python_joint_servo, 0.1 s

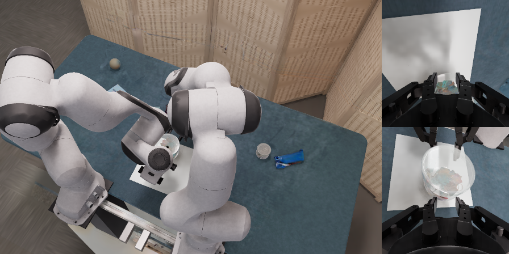R joints 13 17 13 -134 29 124 138, 331 16 69, -52 25 -82, 4 96 27, 38. L joints -33 -8 -26 -168 49 150 37, 208 19 68, 35 24 -90, 3 96 27, 38. Camera -245 -315 1249, 47 21 -86, 42 -91 0
right.servo_j([0.231, 0.298, 0.231, -2.337, 0.502, 2.171, 2.404])
right.gripper.move(0.038)
left.servo_j([-0.574, -0.136, -0.446, -2.924, 0.847, 2.618, 0.648])
left.gripper.move(0.038)

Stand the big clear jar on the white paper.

right.servo_j([0.242, 0.320, 0.240, -2.350, 0.509, 2.197, 2.398])
left.servo_j([-0.560, -0.100, -0.456, -2.919, 0.906, 2.622, 0.586])
